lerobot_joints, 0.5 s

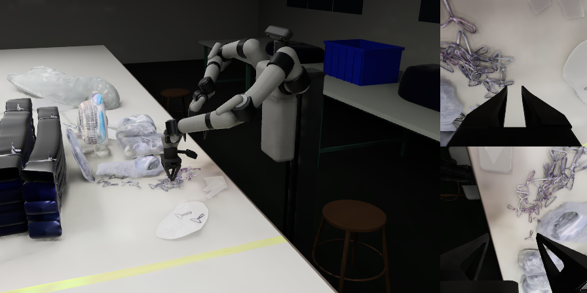R joints -53 74 -74 -141 -6 59 -57, 306 -189 152, 0 -1 -100, 100 -3 0, 89. L joints -52 13 -62 -65 -50 -44 -67, 466 6 63, 1 1 -100, -3 100 1, 27. Camera 857 1705 830, -31 -89 -34, -94 33 0
{"right_j1.pos": -53.0, "right_j2.pos": 73.5, "right_j3.pos": -73.9, "right_j4.pos": -140.6, "right_j5.pos": -6.2, "right_j6.pos": 58.6, "right_j7.pos": -56.8, "right_grip.pos": 99, "left_j1.pos": -52.4, "left_j2.pos": 12.8, "left_j3.pos": -62.1, "left_j4.pos": -64.9, "left_j5.pos": -50.4, "left_j6.pos": -44.2, "left_j7.pos": -66.8, "left_grip.pos": 30}

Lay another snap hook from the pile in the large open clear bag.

{"right_j1.pos": -53.0, "right_j2.pos": 73.5, "right_j3.pos": -73.9, "right_j4.pos": -140.6, "right_j5.pos": -6.2, "right_j6.pos": 58.6, "right_j7.pos": -56.8, "right_grip.pos": 99, "left_j1.pos": -49.7, "left_j2.pos": 5.3, "left_j3.pos": -59.6, "left_j4.pos": -56.7, "left_j5.pos": -56.9, "left_j6.pos": -47.2, "left_j7.pos": -64.3, "left_grip.pos": 31}
